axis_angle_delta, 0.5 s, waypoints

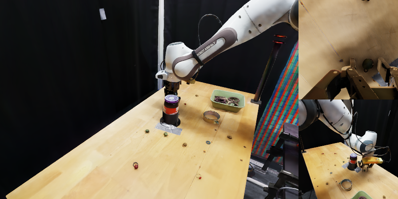R 728 6 15, 1 -1 -100, -87 49 -1, 43. Camera 357 658 484, 55 -67 -50, -78 -63 -1

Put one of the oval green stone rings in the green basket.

position: -0.2 0.0 0.1; rotation: 0.45 0.77 -0.45 0.6; gripper: 0.3
